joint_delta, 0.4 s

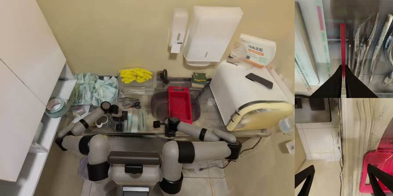R joints -54 74 -74 -141 -7 58 -57, 311 -194 72, 2 -2 -100, 100 -2 2, 89. L joints -31 52 -41 -113 -55 -47 -72, 414 147 13, 15 0 -99, -3 100 0, 5. Camera -146 -36 1111, 57 0 -82, 2 -100 2

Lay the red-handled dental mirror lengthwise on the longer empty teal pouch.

L486502498484533508483496
